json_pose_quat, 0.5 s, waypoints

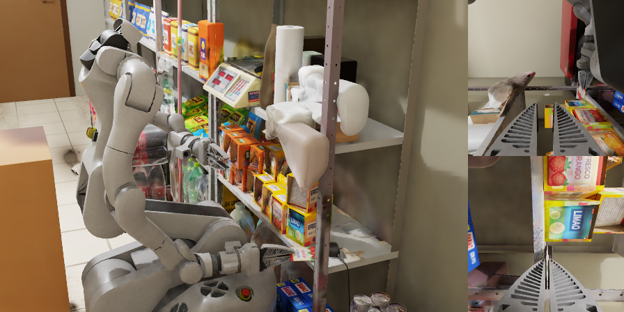R 447 -257 8, 99 -12 0, 0 0 100, 4. L 346 73 220, 22 -98 0, 1 0 -100, 29. Camera -303 -1646 915, 35 87 -34, 93 -37 0
{"right": {"position": [0.447, -0.257, 0.008], "rotation": [0.528, 0.528, 0.471, 0.470], "gripper": 0.004}, "left": {"position": [0.346, 0.073, 0.220], "rotation": [0.079, -0.075, 0.702, -0.704], "gripper": 0.029}}

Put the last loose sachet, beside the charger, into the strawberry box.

{"right": {"position": [0.347, -0.251, 0.096], "rotation": [0.454, 0.404, 0.647, 0.460], "gripper": 0.003}, "left": {"gripper": 0.030}}
